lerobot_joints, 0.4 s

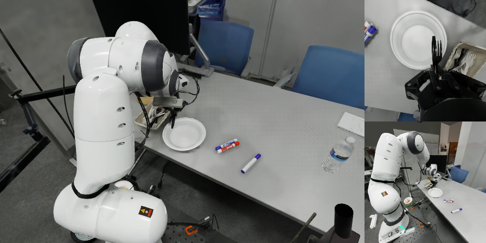R joints 17 29 4 -115 -4 149 5, 584 226 102, 7 3 -100, -32 95 1, 19. Camera -69 -267 866, 58 40 -71, 50 -86 -8
{"j1.pos": 17.1, "j2.pos": 29.2, "j3.pos": 3.8, "j4.pos": -115.2, "j5.pos": -3.8, "j6.pos": 148.9, "j7.pos": 5.2, "grip.pos": 22}

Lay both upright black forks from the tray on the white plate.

{"j1.pos": 14.5, "j2.pos": 25.9, "j3.pos": 1.3, "j4.pos": -122.5, "j5.pos": -2.0, "j6.pos": 148.5, "j7.pos": 7.6, "grip.pos": 0}
